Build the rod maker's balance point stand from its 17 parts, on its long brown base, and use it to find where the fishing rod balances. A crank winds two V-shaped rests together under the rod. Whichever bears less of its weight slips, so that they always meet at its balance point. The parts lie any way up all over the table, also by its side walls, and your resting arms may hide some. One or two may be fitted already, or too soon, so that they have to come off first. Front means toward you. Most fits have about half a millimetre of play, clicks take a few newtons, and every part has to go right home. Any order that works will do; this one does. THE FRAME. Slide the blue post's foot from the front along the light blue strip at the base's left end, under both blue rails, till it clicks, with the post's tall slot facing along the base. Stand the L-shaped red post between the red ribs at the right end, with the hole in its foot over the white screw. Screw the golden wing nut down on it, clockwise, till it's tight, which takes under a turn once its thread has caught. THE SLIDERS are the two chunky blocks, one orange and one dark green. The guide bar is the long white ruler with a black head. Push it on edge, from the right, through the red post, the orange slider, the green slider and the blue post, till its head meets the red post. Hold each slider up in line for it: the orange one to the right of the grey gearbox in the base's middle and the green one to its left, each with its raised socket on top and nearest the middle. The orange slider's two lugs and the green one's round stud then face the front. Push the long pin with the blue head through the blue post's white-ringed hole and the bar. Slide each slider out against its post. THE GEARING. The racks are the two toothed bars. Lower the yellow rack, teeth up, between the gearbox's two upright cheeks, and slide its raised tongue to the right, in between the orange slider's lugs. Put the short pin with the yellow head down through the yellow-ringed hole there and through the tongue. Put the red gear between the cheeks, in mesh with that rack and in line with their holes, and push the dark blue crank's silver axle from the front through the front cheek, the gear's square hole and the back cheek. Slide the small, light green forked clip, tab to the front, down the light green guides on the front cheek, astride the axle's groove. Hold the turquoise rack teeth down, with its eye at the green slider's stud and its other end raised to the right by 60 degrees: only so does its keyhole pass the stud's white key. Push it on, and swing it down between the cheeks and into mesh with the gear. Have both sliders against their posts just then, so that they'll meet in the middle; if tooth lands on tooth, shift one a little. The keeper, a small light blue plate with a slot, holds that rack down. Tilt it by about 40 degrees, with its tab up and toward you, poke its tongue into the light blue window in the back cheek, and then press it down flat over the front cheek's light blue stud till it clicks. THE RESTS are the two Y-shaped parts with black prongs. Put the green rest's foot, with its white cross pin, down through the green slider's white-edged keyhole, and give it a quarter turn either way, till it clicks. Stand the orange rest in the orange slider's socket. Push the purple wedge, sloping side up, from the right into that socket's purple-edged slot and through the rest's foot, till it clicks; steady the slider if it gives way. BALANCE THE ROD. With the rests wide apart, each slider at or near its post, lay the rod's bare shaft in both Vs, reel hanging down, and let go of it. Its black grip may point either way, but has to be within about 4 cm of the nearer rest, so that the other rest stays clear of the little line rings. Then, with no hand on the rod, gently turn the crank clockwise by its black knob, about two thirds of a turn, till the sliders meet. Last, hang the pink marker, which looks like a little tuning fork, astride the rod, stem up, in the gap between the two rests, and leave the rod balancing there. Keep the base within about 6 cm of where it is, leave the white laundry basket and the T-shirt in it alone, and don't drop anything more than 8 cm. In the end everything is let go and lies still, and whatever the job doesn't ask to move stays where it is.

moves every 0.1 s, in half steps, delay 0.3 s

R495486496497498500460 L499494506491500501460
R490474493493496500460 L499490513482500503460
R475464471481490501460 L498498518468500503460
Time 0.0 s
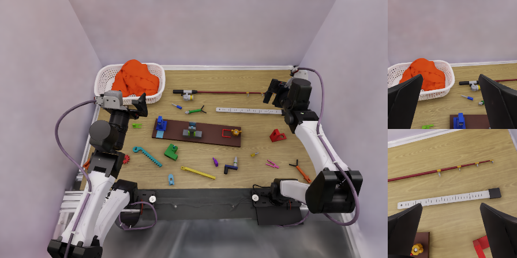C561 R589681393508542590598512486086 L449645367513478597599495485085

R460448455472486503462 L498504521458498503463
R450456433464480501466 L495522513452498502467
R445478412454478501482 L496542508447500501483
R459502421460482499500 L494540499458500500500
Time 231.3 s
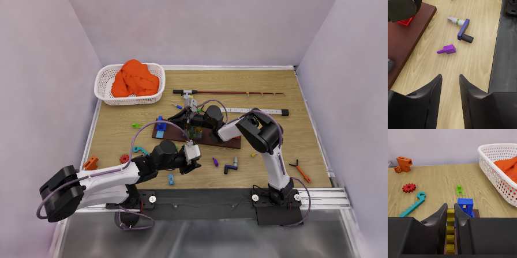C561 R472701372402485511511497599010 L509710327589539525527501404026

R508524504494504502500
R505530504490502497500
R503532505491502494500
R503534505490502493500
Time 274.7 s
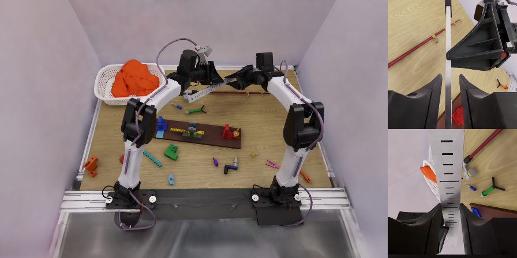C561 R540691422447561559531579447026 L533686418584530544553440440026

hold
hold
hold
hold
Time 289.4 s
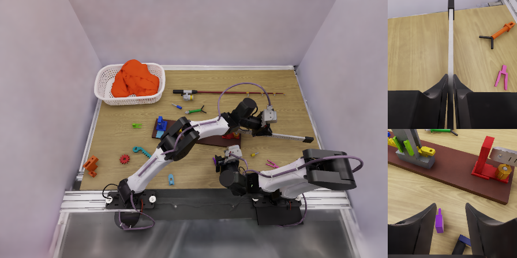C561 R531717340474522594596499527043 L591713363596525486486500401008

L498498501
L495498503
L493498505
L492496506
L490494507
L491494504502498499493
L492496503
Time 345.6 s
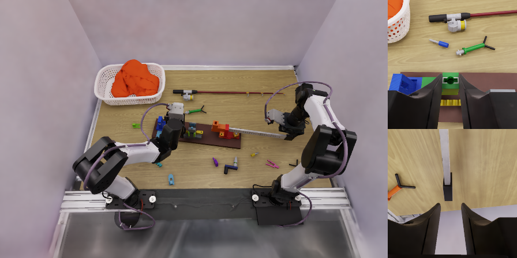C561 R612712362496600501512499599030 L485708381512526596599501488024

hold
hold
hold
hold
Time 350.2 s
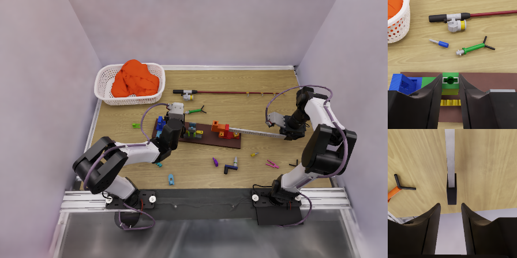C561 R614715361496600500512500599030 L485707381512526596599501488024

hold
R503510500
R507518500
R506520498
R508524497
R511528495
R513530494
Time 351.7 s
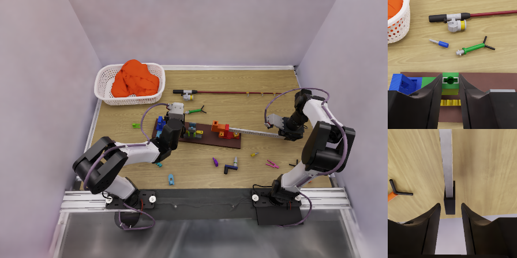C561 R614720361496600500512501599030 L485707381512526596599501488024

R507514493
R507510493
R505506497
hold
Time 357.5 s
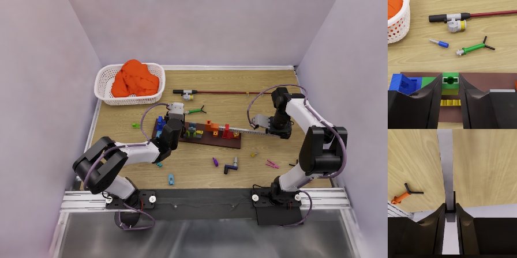C561 R602716360515599498515500599014 L485707381512526596599501488024

R377524531506492543500
R382524530507492544500
R380526531506492547500
R377526534506492547500
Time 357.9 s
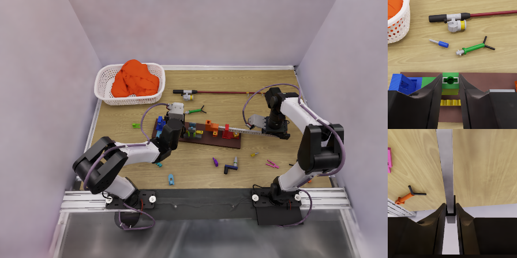C561 R599716360518598497516501599014 L485707381512526596599501488024

R373528536508490549500
R372528537508490549500
R378526535508490549500
R438520520503500528506
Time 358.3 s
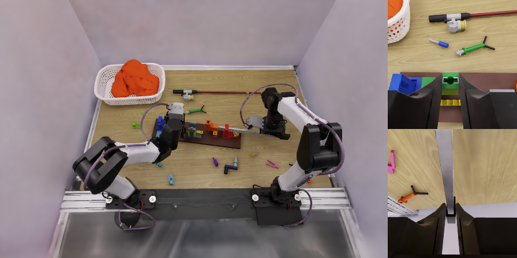C561 R597716360518598496517501599013 L485707381512526596599501488024

R473520510499504516500
R500500500500500500500
R500500500500500500506
hold
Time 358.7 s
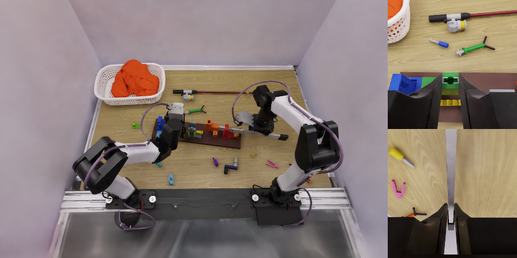C561 R583717364502600501512499599008 L485707381512526596599501488024

hold
hold
R500500500
hold
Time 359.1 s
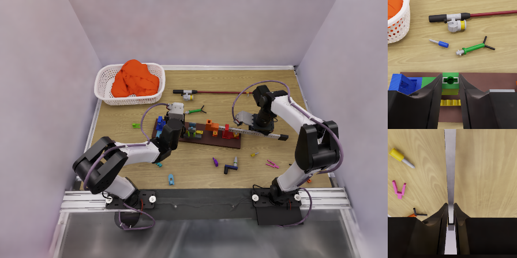C561 R583717364502600501512499599008 L485707381512526596599501488024

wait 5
R502500499499500498522
R502500499499500498522
R502500499499500498517
hold
hold
hold
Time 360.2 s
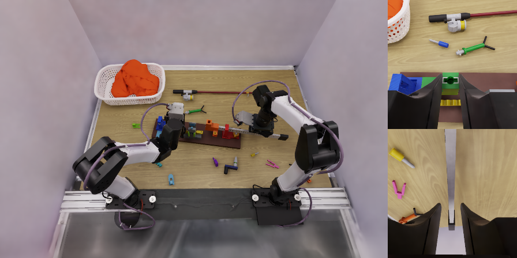C561 R583717364501600501512499599029 L485707381512526596599501488024

hold
R514504500501502502500
R530508498
R547510494499502506500
R560514487497502507500
R560520484499500508500
R553524484497498510500
R532522490499496508500
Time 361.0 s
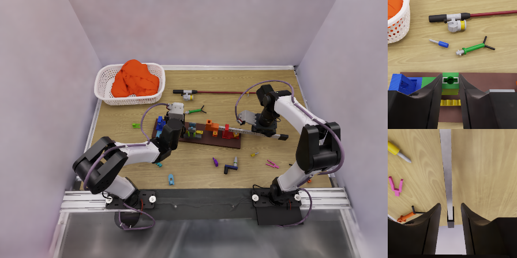C561 R589716364501600501515499599029 L485707381512526596599501488024

R525520494500494507500
R521520495500494507500
R515520494500496507500
R518518494
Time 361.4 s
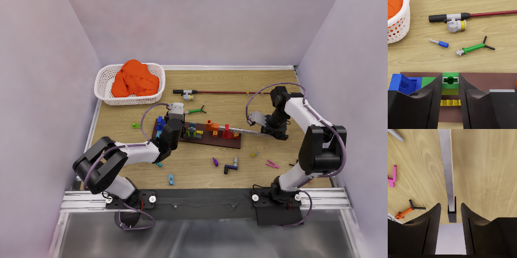C561 R597718362499600500516500599029 L485707381512526596599501488024

R514518495
R514520492
R510518493
R510518493
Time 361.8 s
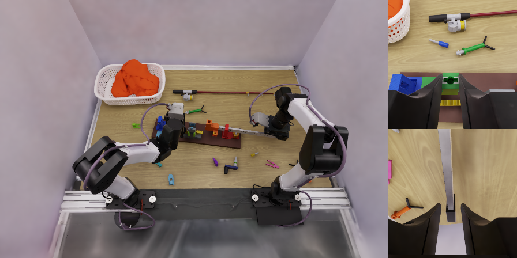C561 R600719362497600500515500599029 L485707381512526596599501488024

R511518495
R515518494
R511518492
R505516494
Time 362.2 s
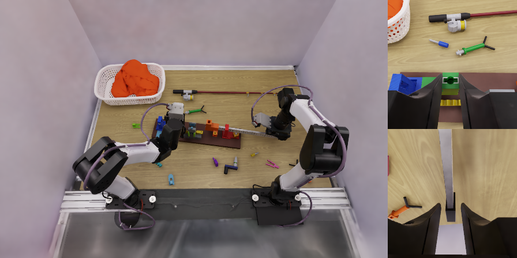C561 R601719362497600500514500599029 L485707381512526596599501488024

R498516494
R498514494
R498514494
R498514494
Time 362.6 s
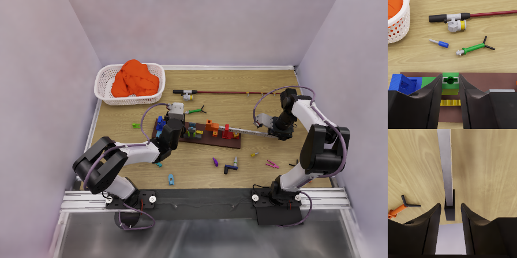C561 R603720362497600500514500599029 L485707381512526596599501488024

R498512494
R499506498
hold
hold
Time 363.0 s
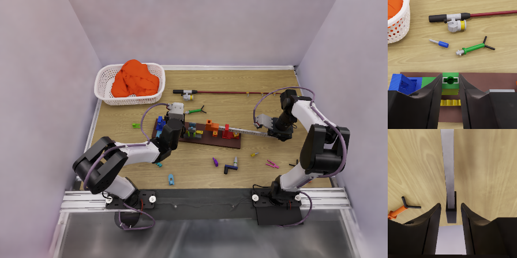C561 R603721361496600500514501599029 L485707381512526596599501488024

hold
hold
hold
R502500499499500498494
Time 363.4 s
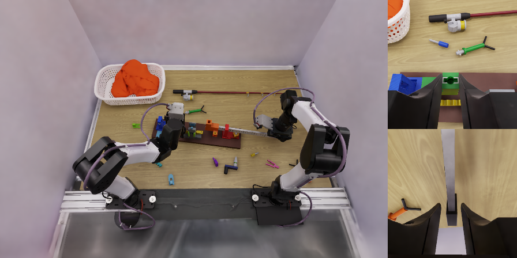C561 R603722361495600500514500599029 L485707381512526596599501488024

R502500499499500498494
R502500499499500498489
R502500499499500498489
R502500499499500498489
R502500499499500498491
R502500499499500498492
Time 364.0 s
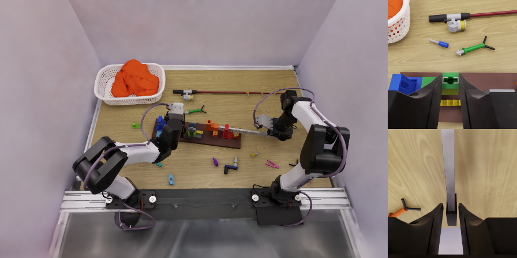C561 R603722361495600500514500599020 L485707381512526596599501488024

R502500499499500498495
R502500499499500498495
R502500499499500498504
hold
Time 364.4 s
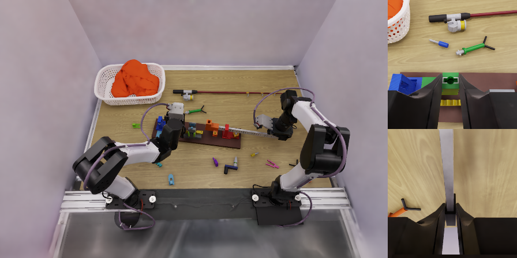C561 R603722361495600500514500599014 L485707381512526596599501488024

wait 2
R499494498498500497500
R499486498495500493500
R493486500495500493500
R488484504497500495500
R477488506
R470494506
R472496505
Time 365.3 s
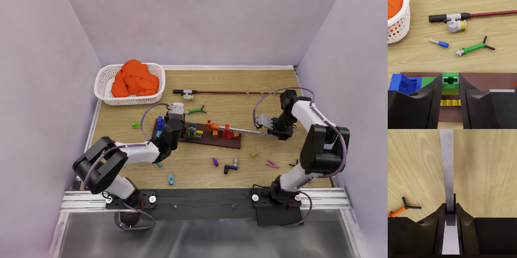C561 R603721361497600500514500599014 L485707381512526596599501488024

R472498505
R472500505
R470500506
R475500506
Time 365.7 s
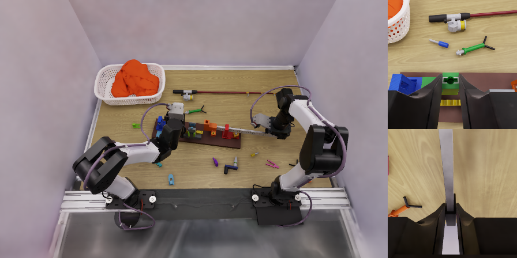C561 R600720361499600500514500599014 L485707381512526596599501487024

R476500507
R475500506
R471500508
R476500507
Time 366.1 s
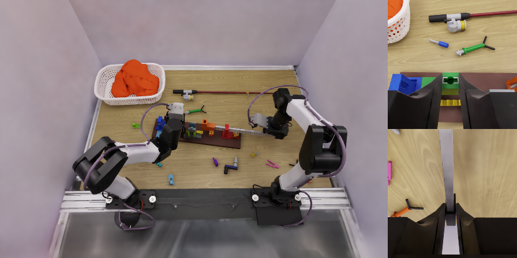C561 R598720362499600499514501599014 L485707381512526596599501487024

R480500507
R485500506
R486500505
R486500505
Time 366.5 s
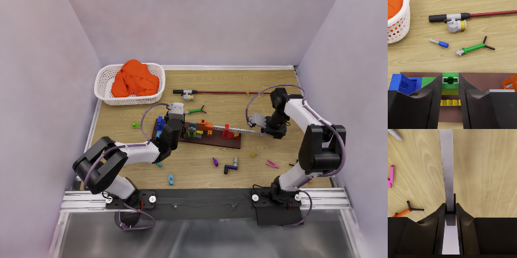C561 R596720362499600499514501599014 L485707381512526596599501487024

R486500505
R487500506
R491500504
R494500502
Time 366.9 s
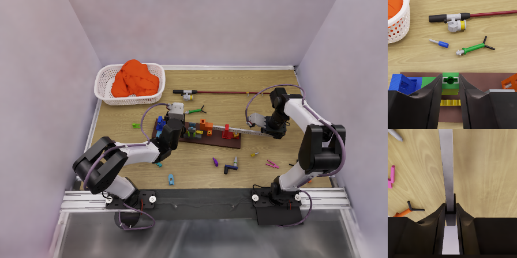C561 R596720362499600499514501599014 L485707381512526596599501487024

R496500501
hold
hold
hold
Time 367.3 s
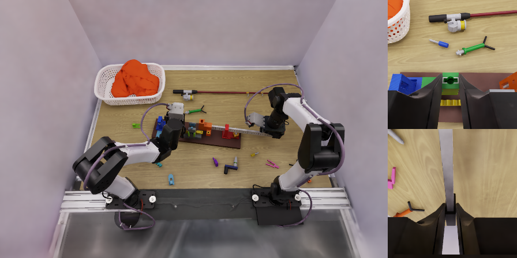C561 R595719362499600498514502599014 L485707381512526596599501487024

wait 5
R488502501
R482502503
R473502504
R465502506
R459504507
R456504507
R465504506502500506500
R466504507502500506500
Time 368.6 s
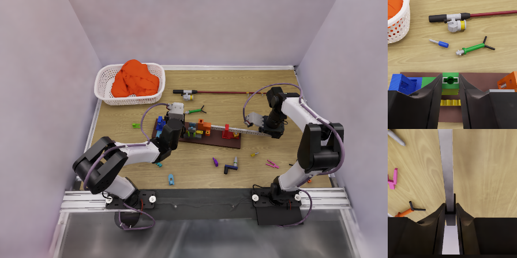C561 R593719362501600498514502599014 L485707381512526596599501487024

R464504508502498506500
R463504509502498506500
R460504509501498509500
R460506509501498509500
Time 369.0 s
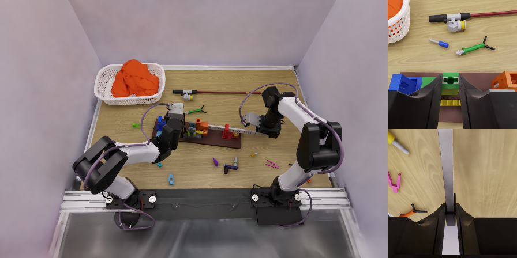C561 R591719362502600498515502599014 L485707381512526596599501487024

R463504509501498509500
R465506510501498509500
R467506509501498509500
R467506509503498510500
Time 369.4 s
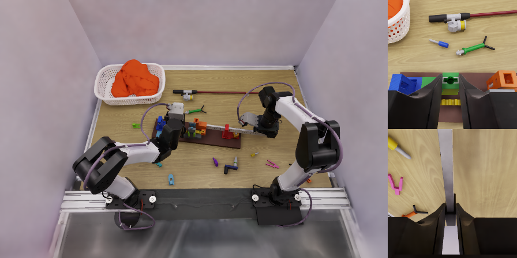C561 R589719363503600497515502599014 L485707381512526596599501487024

R467506509504496512500
R468506510504496512500
R468506510504496512500
R468506510504496512500
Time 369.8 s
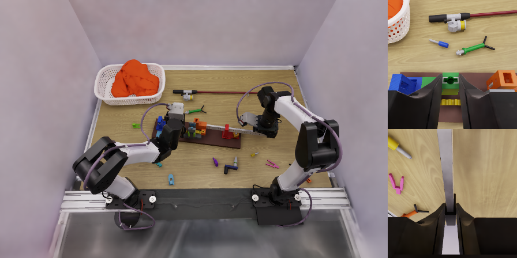C561 R589719362504600497515503599014 L485707381512526596599501487024

R468506510504496512500
R468506510504496512500
R468506510504496512500
R471506511504496512500
R471506511504496512500
R471506511504496512500
R471506511504496512500
R471506511504496512500
R471506511504496512500
R471506511504496512500
R477506509503496510500
R483506507503496508500
R486506508503498508500
R492508506502498506500
R496508505502498506500
R501508504
R502508506502496503500
R503508508502494503500
R505508507502496503500
R503508508502496503500
R505508507
R505508507
R505508507
R503508505
R506508501
R507506500
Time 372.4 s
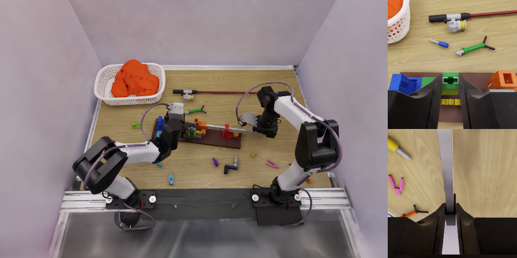C561 R588719363503600498514502599014 L485707381512526596599501487024

R509502499
R512500496
R511498495
R511498495
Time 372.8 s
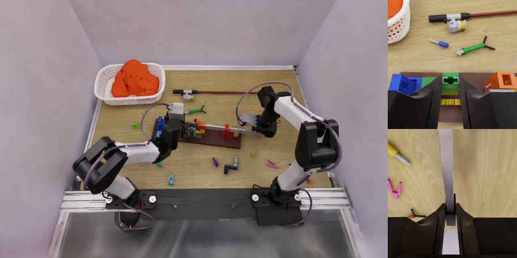C561 R587720364500600498513502599014 L485707381512526596599501487024

R511498495
R502498496498500497500
R492498499499500498500
R484498502500500500500
R476498505500498503500
R467498506
R460496509501500504500
R453496509
R451494510
R458492510503500505500
R455492510502498506500
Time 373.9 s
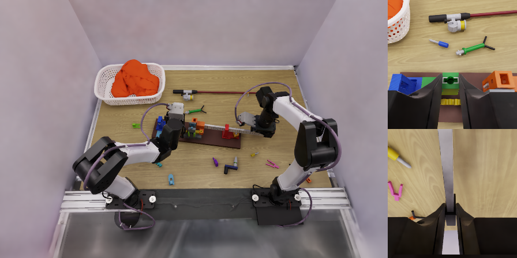C561 R585721364500600498513502599014 L485707381512526596599501487024

R458492510502500506500
R457492511502498506500
R455492510502500506500
R455494510502500506500
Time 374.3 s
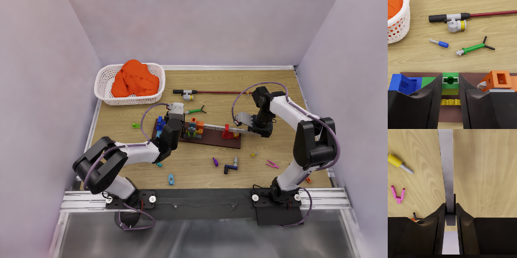C561 R583721364500600498513502599014 L485707381512526596599501487024

R455494510502500506500
R461492508502500506500
R467492509502500506500
R471494508502500506500
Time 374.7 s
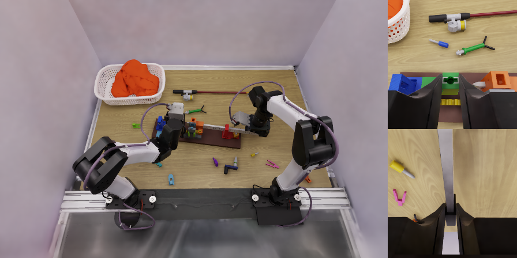C561 R580721365500600498513502599014 L485707381512526596599501487024

R473494507502500506500
R473494507502500506500
R473494507502500506500
R476494507502500506500
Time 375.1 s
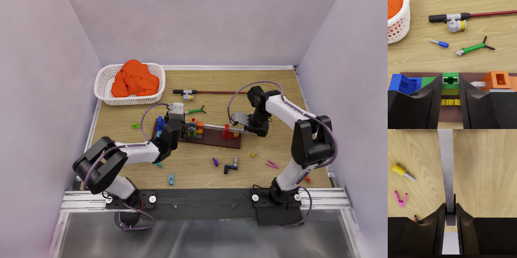C561 R579721365500600498513502599014 L485707381512526596599501487024

R482494506502500506500
R489496505
R493496505
R497496502
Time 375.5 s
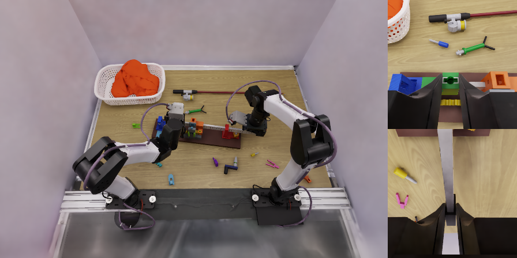C561 R576720365500600498513502599014 L485707381512526596599501487024

R498496504
R500498503
R500498503
R500498503
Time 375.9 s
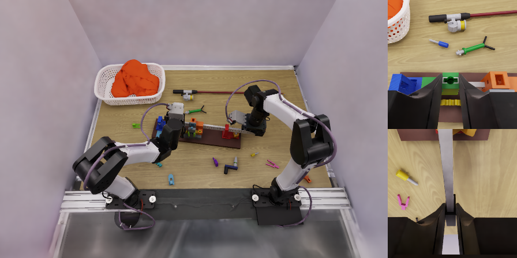C561 R576720365498600498513502599014 L485707381512526596599501487024

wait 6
L502496499
L503492498501502502490
L503492498
L500492500
L500492500
L500492500
L500492500
L500492500
L500492500
L500496500
hold
hold
hold
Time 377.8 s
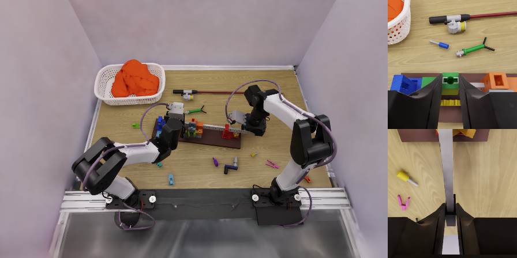C561 R575720366498600498513502599014 L485706381512526596599501487024

hold
hold
hold
hold
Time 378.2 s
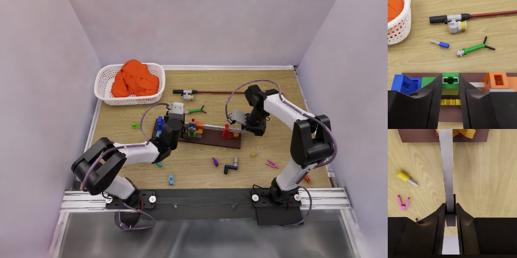C561 R575720366497600499513502599014 L485707380512526596599502487024

hold
R498500501
R494500502501500502500
R490500503
R485500503
R481500504502500503500
R476500505
R473500504
R471500504
R471500504
R471500504
R472500503
R475500503
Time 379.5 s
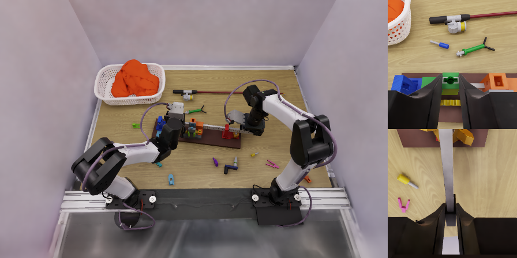C561 R573720366497600500512500599014 L485706381512526596599502487024

R480502502
R485502503 L501496502
R488502501 L501496502
R491502501 L501496502
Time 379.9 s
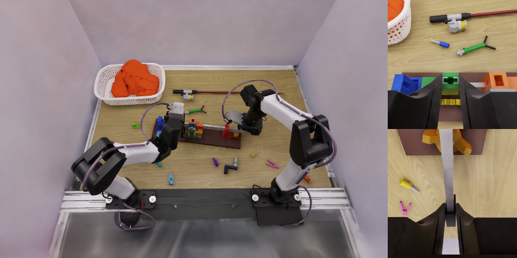C561 R570720366495600501512500599014 L485707380512527596599502487024

R493502500 L501496502
R494502502 L501496502
R496502501 L501496502
L501496502
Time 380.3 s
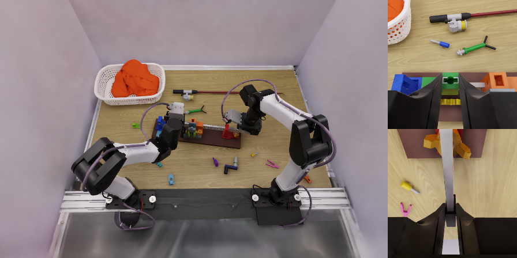C561 R569720367495600501512500599014 L485707380512527596599502487024

R504502499 L501496502
R504502499 L501496502
R506502498 L501496502
R506502498 L501496502
